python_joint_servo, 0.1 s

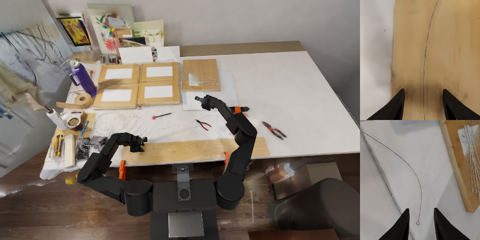R joints -78 29 78 -53 -37 32 37, 693 -203 103, 64 19 -74, 75 -39 54, 29. L joints 45 -56 -51 87 63 -65 -58, 390 256 20, 2 -47 -88, -100 -2 -1, 44. Camera -182 20 1208, 55 -2 -83, -6 -100 -1
right.servo_j([-1.360, 0.505, 1.357, -0.929, -0.653, 0.554, 0.648])
right.gripper.move(0.029)
left.servo_j([0.786, -0.969, -0.883, 1.523, 1.103, -1.134, -1.018])
left.gripper.move(0.044)

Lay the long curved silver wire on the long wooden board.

right.gripper.move(0.030)
left.servo_j([0.816, -0.984, -0.891, 1.542, 1.184, -1.122, -1.082])
left.gripper.move(0.045)
